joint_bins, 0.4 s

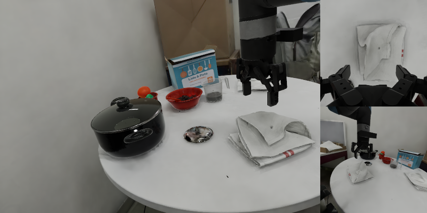R joints -199 -73 129 -147 -90 95, 463 -14 133, 1 0 -100, -91 41 -1, 85. Camera 225 455 365, 76 -52 -38, -62 -75 -22

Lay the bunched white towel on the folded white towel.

127 157 133 94 128 128 255
